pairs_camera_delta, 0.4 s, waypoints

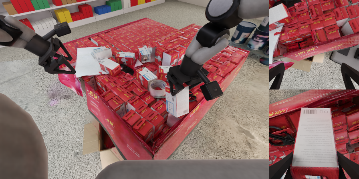R 157 3 461, -5 67 74, -91 28 -32, 56. L -235 -92 486, 53 38 76, 43 66 -62, 89. Base. Camera 500, -1 -69 -73

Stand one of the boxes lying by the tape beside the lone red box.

R: position x=-24 y=+30 z=-12 rotation rx=+5.1 ry=-12.7 rz=-13.2 grip=-2 | L: position x=+0 y=-1 z=-1 rotation rx=+0.2 ry=-0.6 rz=+0.0 | base forward=+0 left=-1 turn_left=+0.0
